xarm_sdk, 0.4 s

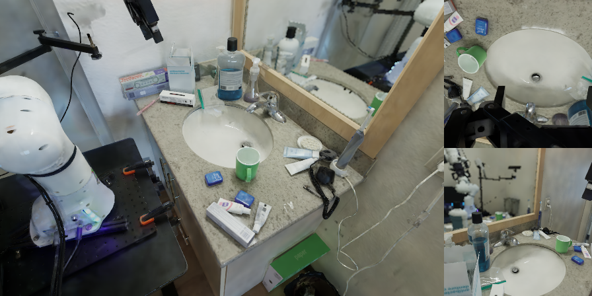R 320 116 367, 23 -21 -95, -2 98 -22, 87. Camera 157 -500 589, 37 60 -71, 86 -51 2
arm.set_servo_cartesian([320.0, 116.5, 367.2, -166.9, 12.8, -176.0])
arm.set_gripper_position(844)

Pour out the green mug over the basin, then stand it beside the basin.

arm.set_servo_cartesian([363.7, 71.9, 324.6, -165.5, 2.3, -167.4])
